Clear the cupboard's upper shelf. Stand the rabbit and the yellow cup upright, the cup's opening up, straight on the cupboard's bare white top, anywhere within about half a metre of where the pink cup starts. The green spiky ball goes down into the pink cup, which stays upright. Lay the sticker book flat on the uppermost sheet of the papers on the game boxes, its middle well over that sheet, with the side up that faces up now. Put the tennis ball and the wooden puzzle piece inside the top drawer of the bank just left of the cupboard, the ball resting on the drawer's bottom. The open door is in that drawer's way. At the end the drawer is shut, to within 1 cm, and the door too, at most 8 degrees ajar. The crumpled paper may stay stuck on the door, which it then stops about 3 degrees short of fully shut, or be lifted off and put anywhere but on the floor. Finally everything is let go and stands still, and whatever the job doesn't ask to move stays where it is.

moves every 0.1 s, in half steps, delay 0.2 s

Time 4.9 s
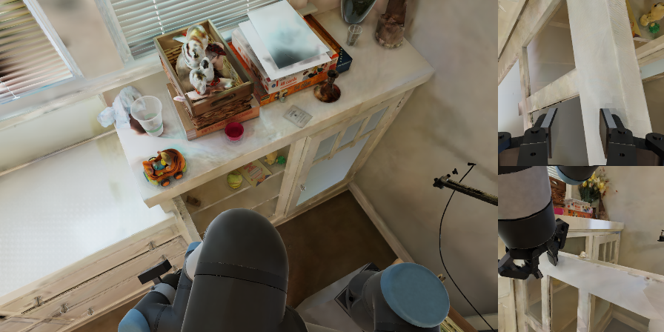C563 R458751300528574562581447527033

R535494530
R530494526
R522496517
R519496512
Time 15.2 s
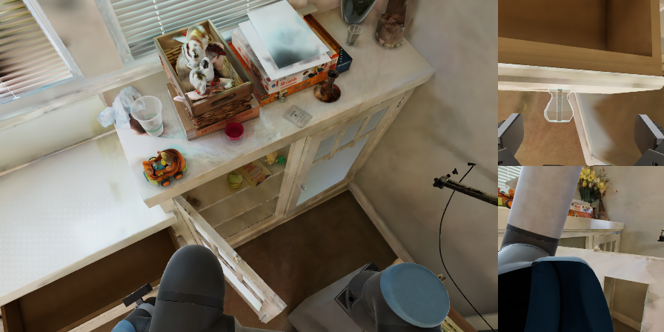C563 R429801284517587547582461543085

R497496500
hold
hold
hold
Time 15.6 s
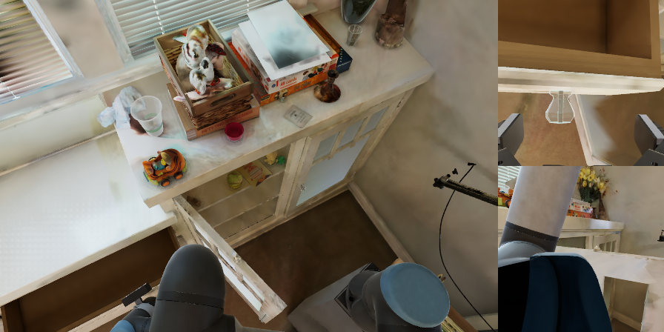C563 R428801284516587547582462543085

R500472500
R503444500
R513402506496498499500
R523382513491498498500
R534366528492500503500
R537364540496502507500
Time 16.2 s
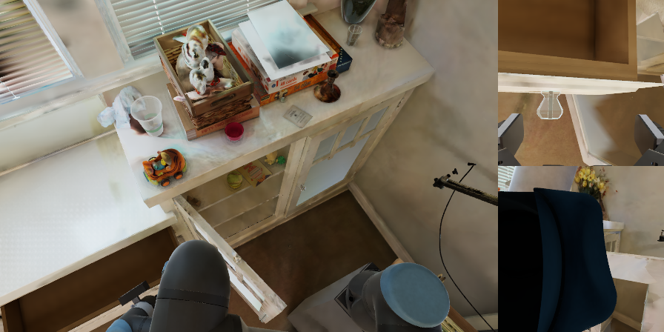C563 R430789285516587546581462544085

R542366555501504514500
R544370562504504517500
R547376571506508524500
R550380576507508525500
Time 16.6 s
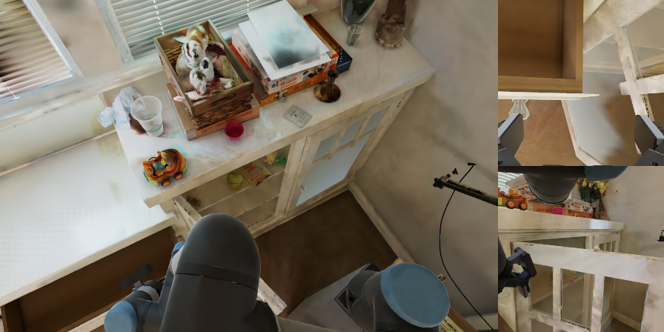C563 R437764292512589544584467543085

R555390589507510528500
R558398594509512529500
R565416608509514535500
R571432613508516536500
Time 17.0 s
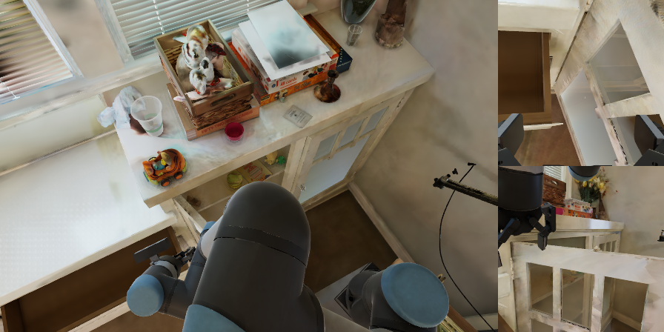C563 R446743306500588547590480537085

R579462623508514536500
R580480624508514534500
R583512624509510529500
R583534621509508524500
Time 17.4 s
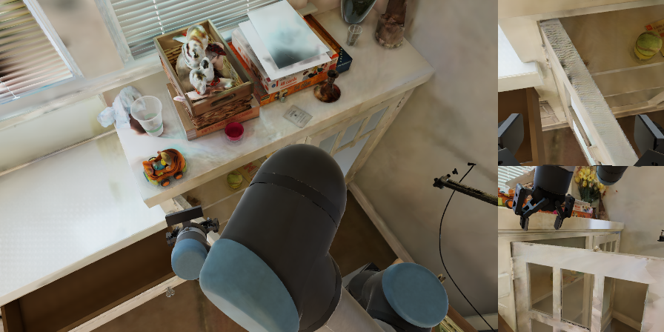C563 R459731327485583553596499528085

R581568611508500515500
R576584601508496507500
R570606591508490499500
R564612585510488498500
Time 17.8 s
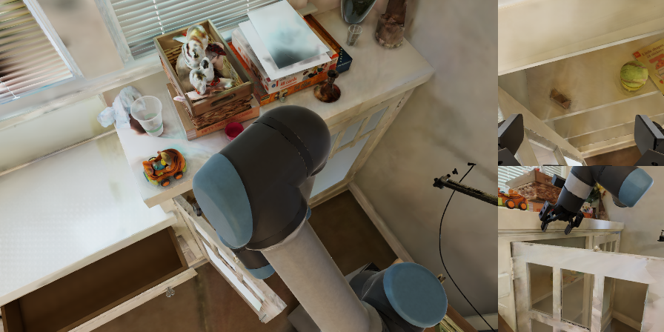C563 R472735347476578558596512524085

R558624580511484496500
R553626576512484495500
R546628572514482493500
R541626568514482493500
